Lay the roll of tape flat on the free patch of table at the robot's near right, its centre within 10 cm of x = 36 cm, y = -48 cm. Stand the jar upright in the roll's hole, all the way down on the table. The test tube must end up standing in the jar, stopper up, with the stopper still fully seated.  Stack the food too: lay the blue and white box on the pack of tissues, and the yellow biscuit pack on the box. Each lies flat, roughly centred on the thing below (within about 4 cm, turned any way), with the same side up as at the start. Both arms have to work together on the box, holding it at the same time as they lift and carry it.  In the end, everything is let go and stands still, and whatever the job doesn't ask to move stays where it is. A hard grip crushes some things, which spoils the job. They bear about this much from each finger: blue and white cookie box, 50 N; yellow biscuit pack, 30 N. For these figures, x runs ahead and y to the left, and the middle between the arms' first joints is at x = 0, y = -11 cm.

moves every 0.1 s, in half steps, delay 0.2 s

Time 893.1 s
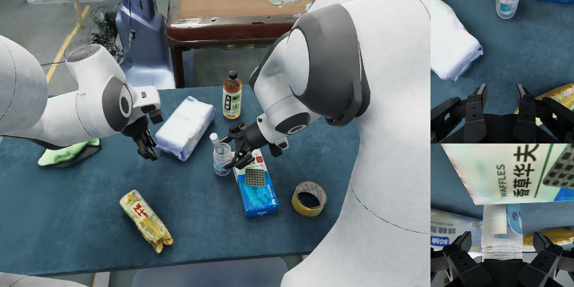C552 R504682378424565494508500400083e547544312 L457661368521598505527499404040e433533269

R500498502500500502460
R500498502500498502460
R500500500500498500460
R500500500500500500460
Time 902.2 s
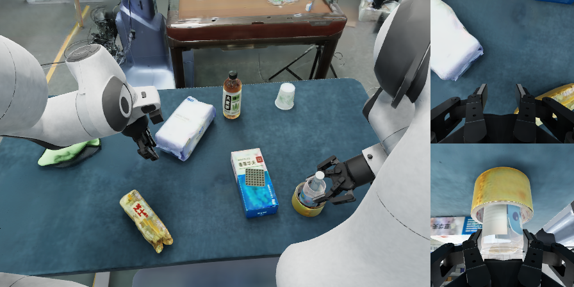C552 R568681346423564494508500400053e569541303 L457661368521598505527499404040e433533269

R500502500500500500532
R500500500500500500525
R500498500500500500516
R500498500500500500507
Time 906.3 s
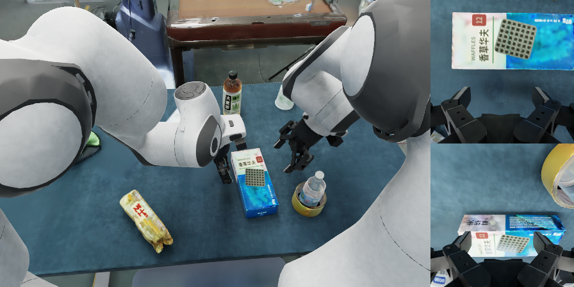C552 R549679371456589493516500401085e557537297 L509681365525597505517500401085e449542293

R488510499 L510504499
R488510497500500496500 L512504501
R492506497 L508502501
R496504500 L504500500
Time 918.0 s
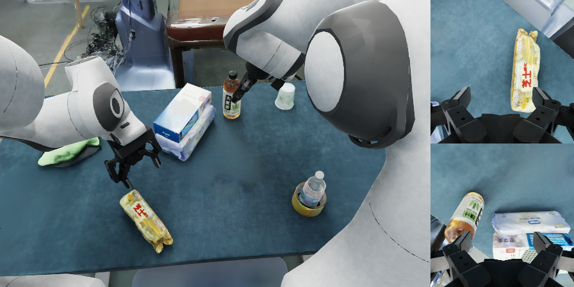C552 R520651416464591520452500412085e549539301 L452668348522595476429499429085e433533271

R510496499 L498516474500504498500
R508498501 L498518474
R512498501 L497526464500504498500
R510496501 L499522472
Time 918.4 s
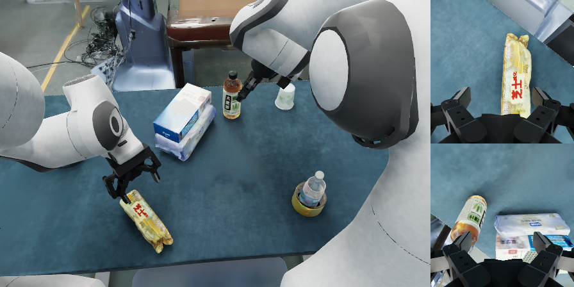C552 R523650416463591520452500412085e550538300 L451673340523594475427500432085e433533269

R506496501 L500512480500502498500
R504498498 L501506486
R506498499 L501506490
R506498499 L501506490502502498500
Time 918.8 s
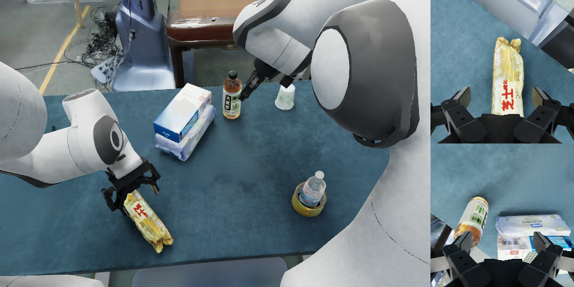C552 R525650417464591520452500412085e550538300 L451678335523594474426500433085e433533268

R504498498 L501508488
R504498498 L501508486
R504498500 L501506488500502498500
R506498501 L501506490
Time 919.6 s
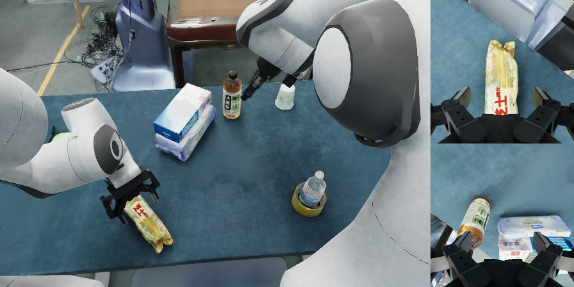C552 R527649417464591520452500412085e551538300 L450680331523594474424500434085e433533268

L502516500
L502534500
L500556498
L500564500
L502558504
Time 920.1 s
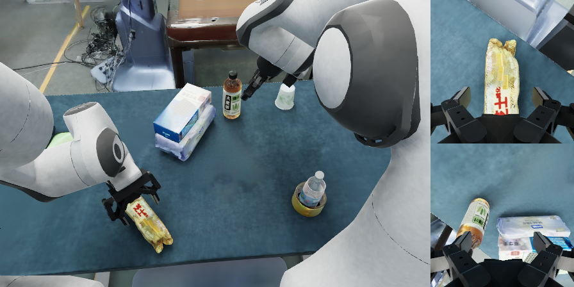C552 R527649417463591520452500412085e551538300 L450685331523594474424500434085e433534273

L502550504
L504534502
L502522502
L502508502500500500466
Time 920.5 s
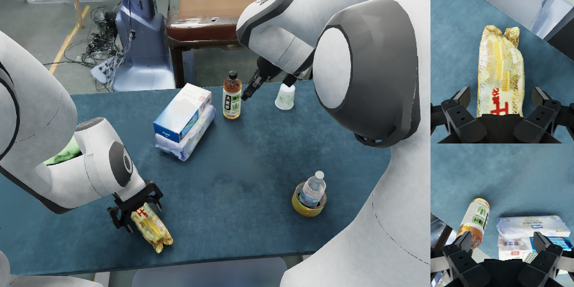C552 R527649417463591520452500412085e551538300 L450696331523594474424500434085e434537286

L502502502500500500466
L502500500500500500469
L502500500500500500479
L502500500500500500488
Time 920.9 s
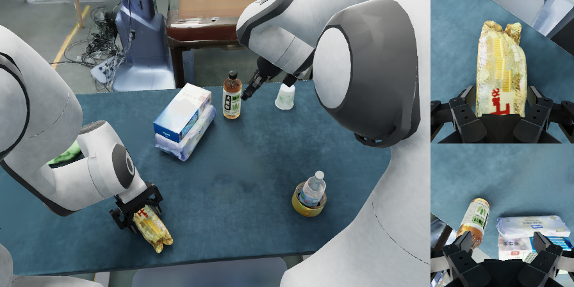C552 R527649417463591520452500412085e551538300 L450698331523594474424500434067e434538289

hold
hold
hold
hold
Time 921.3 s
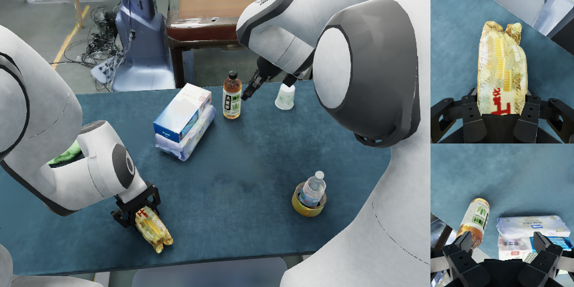C552 R527649417463591520452500412085e551538300 L451697331523594474424501434051e434537288

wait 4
L500490500
L500480500
L498458500
L498444502
L496438500
L496442500
L496454500
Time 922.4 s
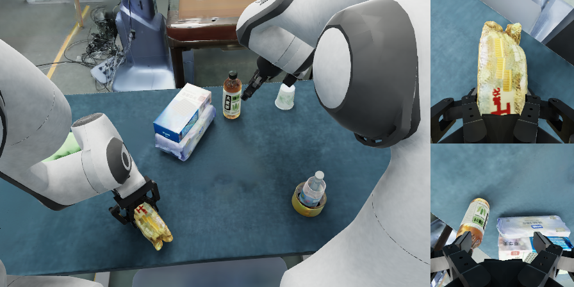C552 R527649417463591520452500412085e551538300 L451690331523594474425501434051e434535280

L496464500
L496484500
L496492500
L498496502
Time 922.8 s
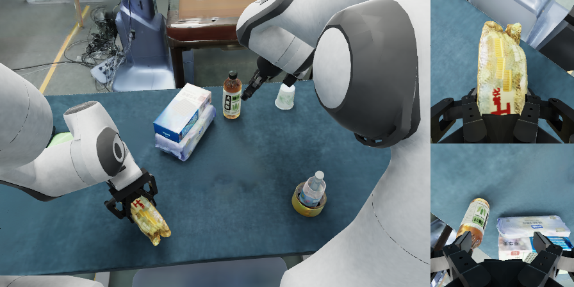C552 R527649417463591520452500412085e551538300 L451682331523594474425501434051e433533270

L498496502
L498496504
L498496504
L498496502
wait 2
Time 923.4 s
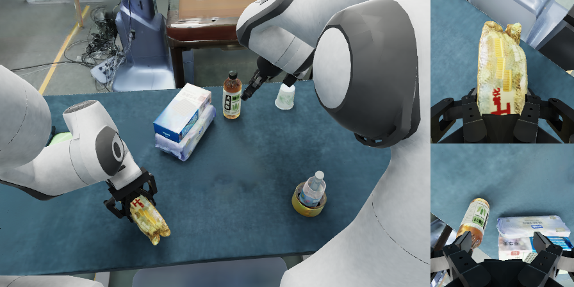C552 R527649417463591520452500412085e551538300 L451682331523594474424501434051e433533269

hold
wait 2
L503490510500506500500
L506478521500510500500
L512456541500518500500
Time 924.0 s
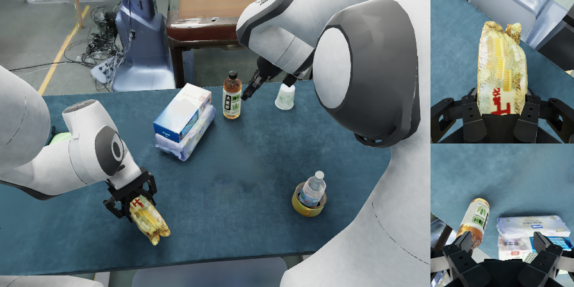C552 R527649417463591520452500412085e551538300 L451681331523594474424500434051e433533269

L515444550500526500500
L520428564498532500500
L521422570498536500500
L522428580498538500500
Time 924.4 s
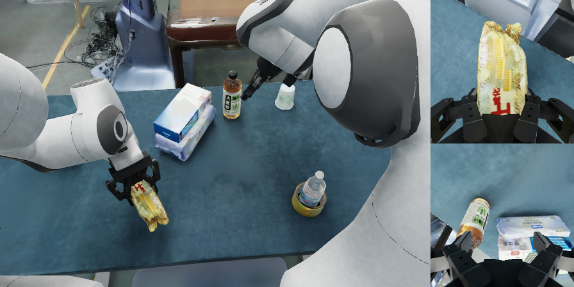C552 R527649417463591520452500412085e551538300 L453672339518594472415501448051e433533269

L524440583498538500500
L523464577498532500500
L521474570498528500500
L518482562498524500500
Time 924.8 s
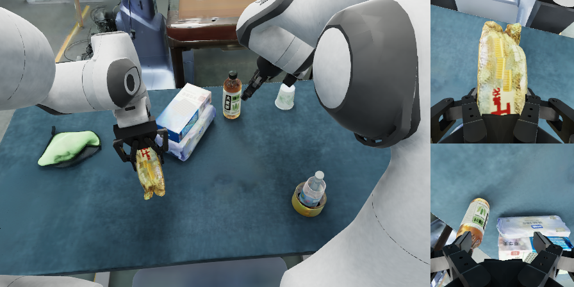C552 R527649417463591520452500412085e551538300 L457657355510594468404501472051e434534275

L520488564498524500500
L522494568498526500500
L523498573498526500500
L516500546500514500500
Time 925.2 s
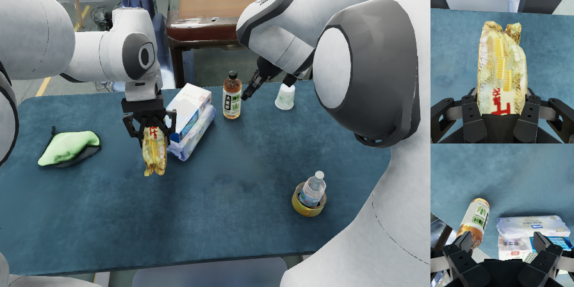C552 R527649417463591520452500412085e551538300 L460653369503594466400500491051e435537286

L514498544500514500500
L515500550500522498500
L525502575498526500500
L519506552498514500500
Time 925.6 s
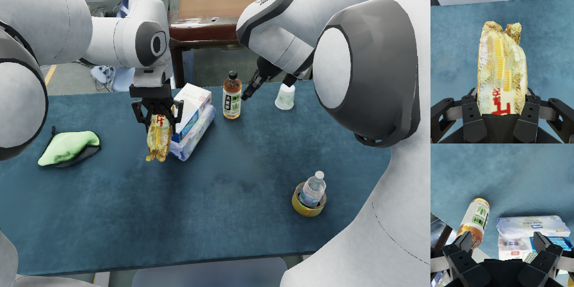C552 R527649417463591520452500412085e551538300 L463653379499594466400500505051e436541295

L516504548498514500500
L517498554500522498500
L525500575498526500500
L519506550498516500500
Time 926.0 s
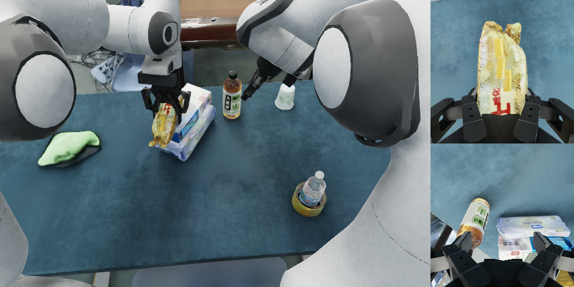C552 R527649417463591520452500412085e551538300 L466653391494594467402500518051e438546305

L516504546498516500500
L515498554500522498500
L525500573498524500500
L519508550498514500500
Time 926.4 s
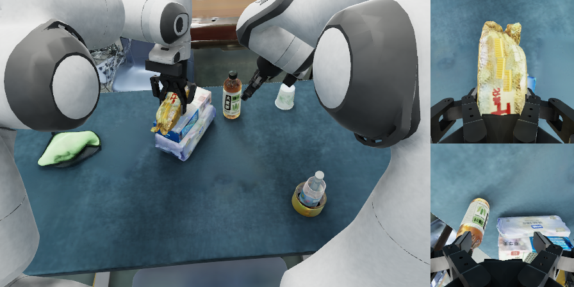C552 R527649417463591520452500412085e551538300 L469653402489594468405500533051e440553314

L515514538498512500500
L509514531500514498500
L515520536500512500500
L513522527498510500500
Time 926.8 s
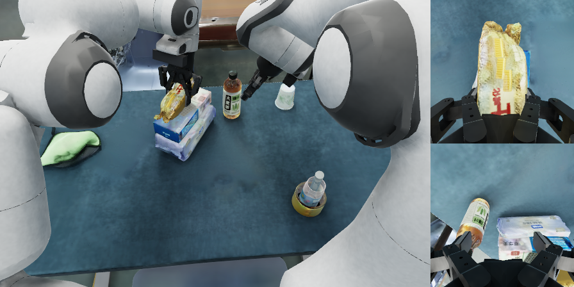C552 R527649417463591520452500412085e551538300 L472654412485594469410500543051e443562322

L509518515498506498500
L503516506
L504520500
L506522501
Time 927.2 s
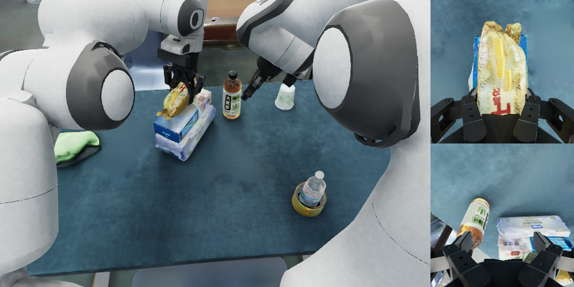C552 R527649417463591520452500412085e551538300 L473657416483594469412500548051e445568327

L506518501
L506516501
L504518500
L504516502
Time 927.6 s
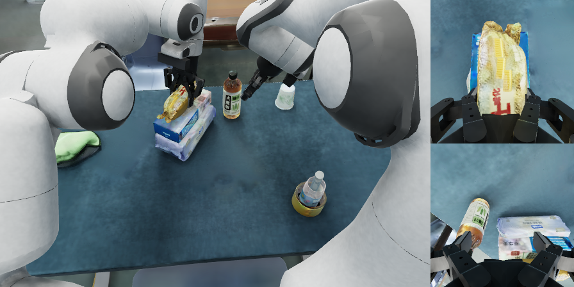C552 R527649417463591520452500412085e551538300 L473660416483594469412500548051e445568327

L504512502
L504508500
L504508500
L504508500
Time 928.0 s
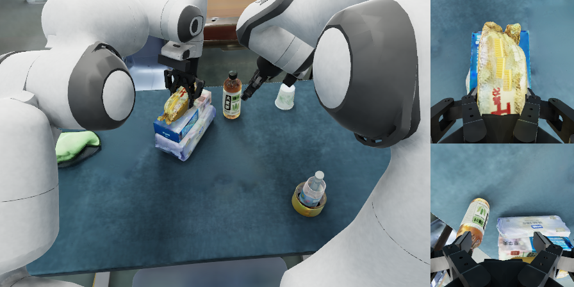C552 R527649417463591520452500412085e551538300 L473662416483594469412500548051e445568327

L504508500
L504506500
L504504500
L504504500
L504504500500500500534
L504504500500500500534
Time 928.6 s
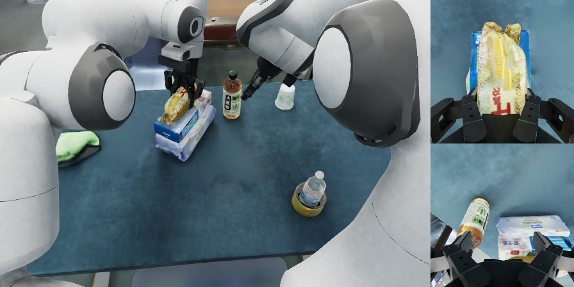C552 R527649417463591520452500412085e551538300 L473662416484594469412500548051e445569327

L504502500500500500531
L500496500500500500522
L498494500500500500513
hold
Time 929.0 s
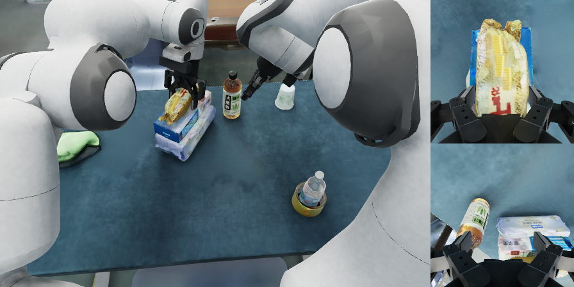C552 R527649417463591520452500412085e551538300 L474663417484594470412501548077e445569328

hold
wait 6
L500482500
L500464500
L500426500
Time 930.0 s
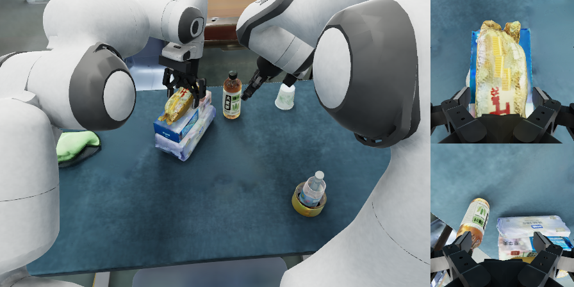C552 R527649417463591520452500412085e551538300 L474662416484594469412501548085e445568327

L502404500
L502394500
L502398498
L502428498
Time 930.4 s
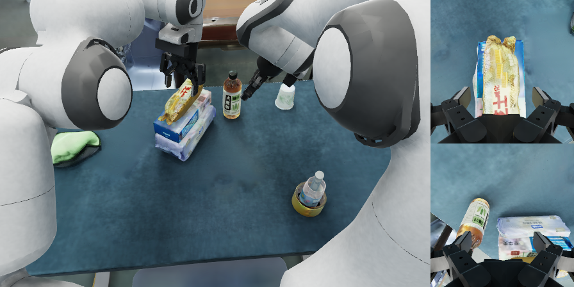C552 R527649417463591520452500412085e551538300 L474647417484594470412500548085e445566325

L502450500
L500482500
L500496502
hold
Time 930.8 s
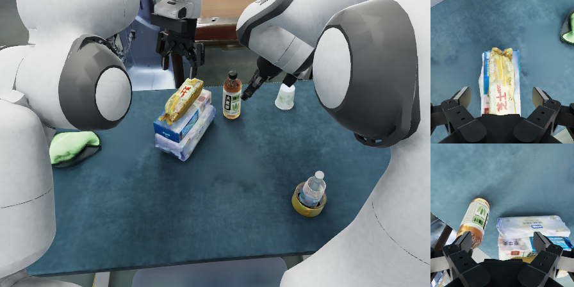C552 R527649417463591520452500412085e551538300 L474632416484594470412500548085e445564324

hold
hold
hold
hold
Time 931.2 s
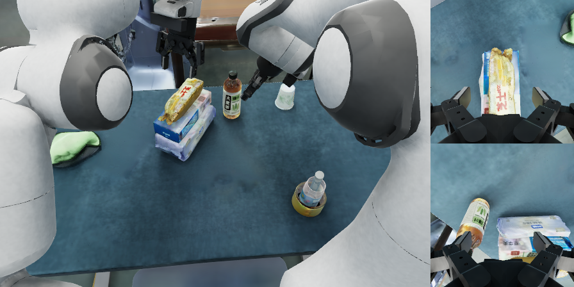C552 R527649417463591520452500412085e551538300 L474632417484594470412501548085e445565324

hold
hold
hold
hold
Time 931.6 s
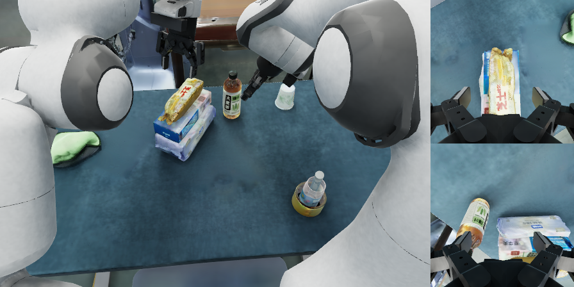C552 R527649417463591520452500412085e551538300 L474632417484594469412501548085e446565325

hold
hold
hold
hold
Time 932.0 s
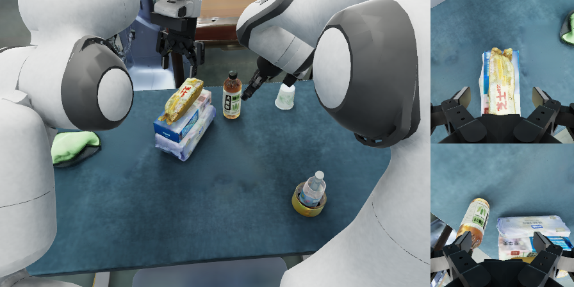C552 R527649417463591520452500412085e551538300 L474632417484594469412501548085e446565325

hold
hold
hold
hold
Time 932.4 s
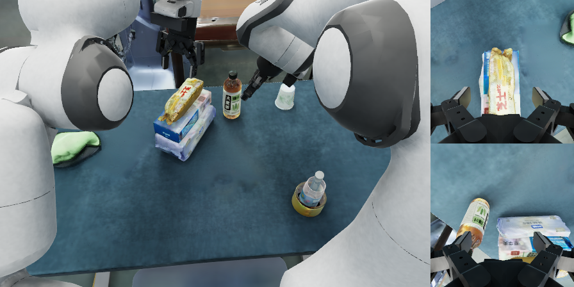C552 R527649417463591520452500412085e551538300 L474632417484594469412501548085e446565325

hold
hold
hold
hold
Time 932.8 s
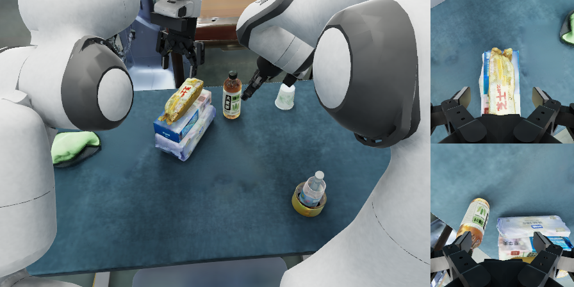C552 R527649417463591520452500412085e551538300 L474632417484594469412501548085e446565325

done
